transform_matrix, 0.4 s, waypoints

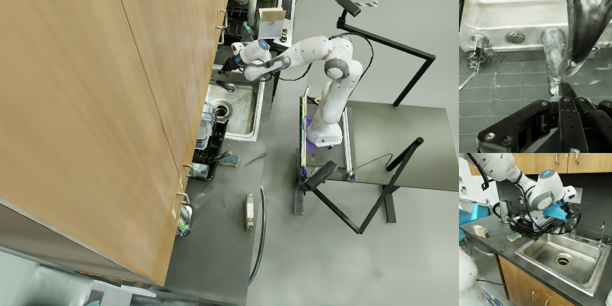R 606 -197 376, 64 -11 -76, 19 98 1, 0. Camera 508 1063 1856, 1 -45 -89, -100 -4 1
matrix: -0.745 0.190 0.640 0.606 0.153 0.982 -0.113 -0.197 -0.649 0.014 -0.760 0.376; gripper: 0.000

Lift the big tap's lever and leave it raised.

matrix: -0.689 0.179 0.702 0.628 0.125 0.984 -0.128 -0.183 -0.714 -0.001 -0.700 0.371
